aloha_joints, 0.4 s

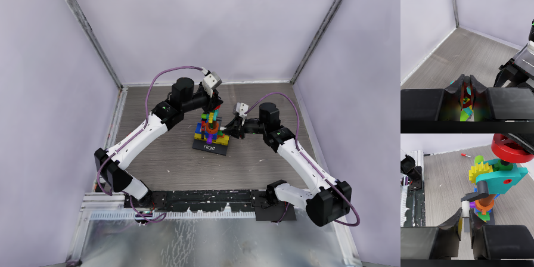R joints 21 63 51 -12 -51 -20, 245 -76 253, 25 93 -25, 97 -25 1, 14. L joints -43 88 90 -15 16 5, 324 -52 357, 49 -84 -24, -86 -51 -1, 13. Camera -164 11 956, 49 2 -87, -1 -100 -3
[-0.747, 1.542, 1.565, -0.267, 0.284, 0.085, 0.15, 0.363, 1.094, 0.884, -0.217, -0.895, -0.355, 0.15]

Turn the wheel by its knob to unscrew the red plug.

[-0.754, 1.531, 1.545, -0.272, 0.275, 0.082, 0.00, 0.378, 1.078, 0.963, -0.312, -0.876, -0.344, 0.00]
